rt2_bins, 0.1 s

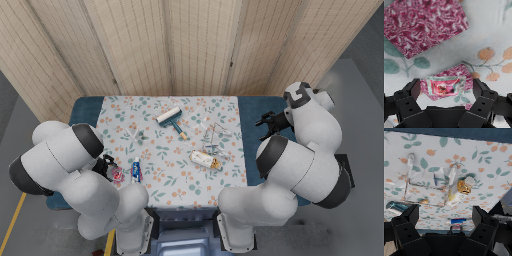R 362 -371 236, -3 66 -75, -100 -4 1, 72. L 238 385 26, -9 -42 -90, 98 -19 -1, 72. Camera -136 -12 1177, 49 -3 -87, -3 -100 1

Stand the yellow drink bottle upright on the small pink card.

0 128 128 128 128 128 128 40 132 122 140 130 119 110 39
